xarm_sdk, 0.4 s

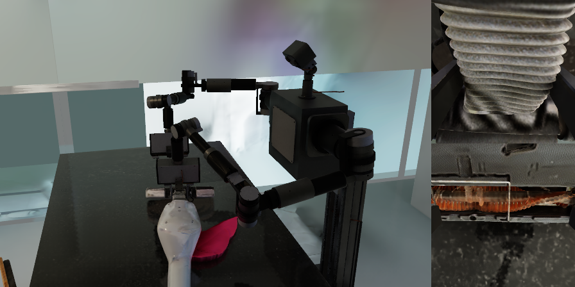R 596 -71 101, 5 39 -92, 99 -14 -1, 82. L 585 61 67, -6 -28 -96, 99 -17 -1, 47. Base. Head 0 40. Camera 826 1521 812, -24 -91 -34, -97 25 0
right.set_servo_cartesian([595.6, -71.1, 100.7, -179.6, -23.4, 81.9])
right.set_gripper_position(848)
left.set_servo_cartesian([585.0, 60.9, 66.7, -179.4, 16.4, 80.3])
left.set_gripper_position(489)
base.move(0.0, 0.0, 0.0)
head.move(0.0, 40.0)

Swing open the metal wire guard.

right.set_servo_cartesian([560.3, -58.6, 88.9, -180.0, -20.2, 80.7])
left.set_servo_cartesian([587.7, 61.1, 66.9, -179.6, 16.5, 80.7])
left.set_gripper_position(373)
base.move(-0.1, 0.0, 0.0)
